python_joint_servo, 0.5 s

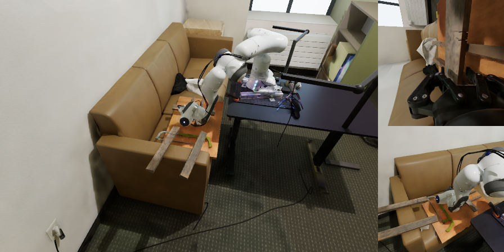R joints 58 89 -24 -79 -20 117 61, 456 92 107, 4 -90 -43, 0 43 -90, 58. Camera 151 1418 1197, 18 -71 -68, -97 -25 0
arm.servo_j([1.010, 1.561, -0.415, -1.384, -0.354, 2.037, 1.058])
arm.gripper.move(0.058)

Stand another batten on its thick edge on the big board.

arm.servo_j([0.980, 1.563, -0.384, -1.377, -0.402, 2.022, 1.090])
